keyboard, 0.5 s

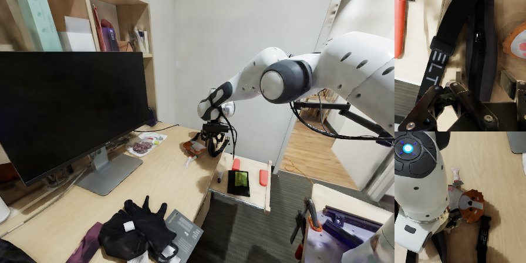R 114 535 838, 0 100 0, -100 0 8, 59. Camera 551, 3 47 88, 100 -5 0

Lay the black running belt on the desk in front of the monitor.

> d1 s2 x44
